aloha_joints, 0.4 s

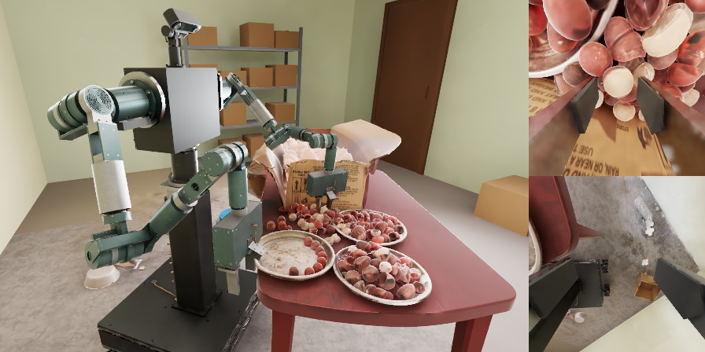R joints -70 72 100 -113 16 132 -3, 438 -429 138, 4 -4 -100, -1 -100 4, 80. L joints -135 -98 148 -62 -32 102 -4, 529 154 59, -7 12 -99, -76 -65 -3, 39. Camera 672 -925 578, -32 88 -34, 94 34 0
[-2.355, -1.718, 2.576, -1.074, -0.555, 1.780, -0.072, 0.49, -1.215, 1.257, 1.738, -1.964, 0.275, 2.312, -0.059, 1.00]

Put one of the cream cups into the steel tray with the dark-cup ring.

[-2.341, -1.711, 2.579, -1.078, -0.550, 1.765, -0.065, 0.47, -1.215, 1.257, 1.738, -1.964, 0.275, 2.312, -0.059, 1.00]
